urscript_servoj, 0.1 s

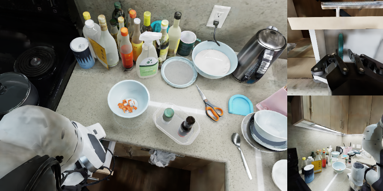R joints 20 32 -1 -145 -60 181 51, 347 196 -93, 3 0 -100, -49 87 -2, 37. Camera 364 -84 805, 35 29 -89, 65 -76 1
servoj([0.3523, 0.5540, -0.0206, -2.5377, -1.0402, 3.1504, 0.8858])
rq_move(143)

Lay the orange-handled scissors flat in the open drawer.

servoj([0.1196, 0.3379, 0.1913, -2.6711, -0.8858, 3.0117, 0.6648])
